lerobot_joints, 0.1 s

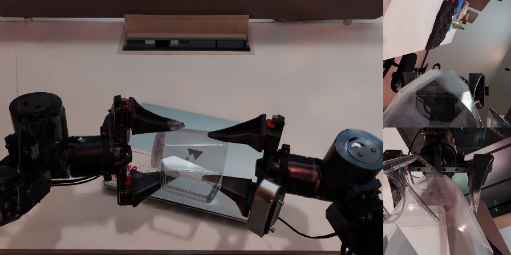R joints 17 97 40 58 -60 -67, 326 -44 200, 22 98 0, 37 -9 93, 75. L joints -20 95 52 26 56 -95, 338 16 202, 19 -97 -17, 38 -9 92, 86. Camera 72 -10 603, 61 0 -79, -1 -100 0
{"right_j1.pos": 17.1, "right_j2.pos": 96.5, "right_j3.pos": 39.7, "right_j4.pos": 58.4, "right_j5.pos": -59.8, "right_j6.pos": -67.2, "right_grip.pos": 86, "left_j1.pos": -20.2, "left_j2.pos": 95.2, "left_j3.pos": 52.1, "left_j4.pos": 26.3, "left_j5.pos": 56.0, "left_j6.pos": -94.7, "left_grip.pos": 98}

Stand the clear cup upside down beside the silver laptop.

{"right_j1.pos": 17.1, "right_j2.pos": 96.5, "right_j3.pos": 39.7, "right_j4.pos": 58.4, "right_j5.pos": -59.8, "right_j6.pos": -67.2, "right_grip.pos": 68, "left_j1.pos": -20.4, "left_j2.pos": 95.6, "left_j3.pos": 52.5, "left_j4.pos": 26.9, "left_j5.pos": 55.7, "left_j6.pos": -95.1, "left_grip.pos": 96}
